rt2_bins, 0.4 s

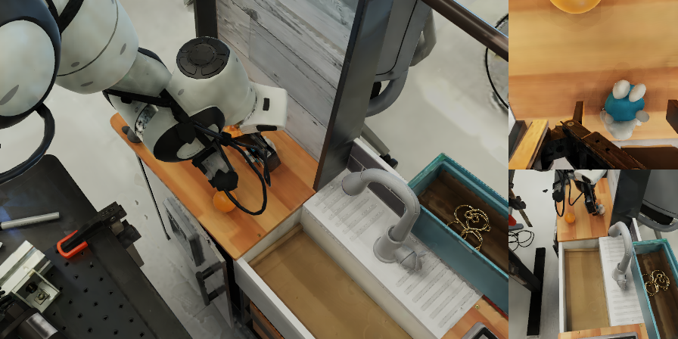R 636 169 144, 26 0 -97, -1 100 -1, 81. Camera 306 -251 1033, 30 38 -87, 79 -61 0

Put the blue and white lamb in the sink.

0 130 128 123 128 128 128 22
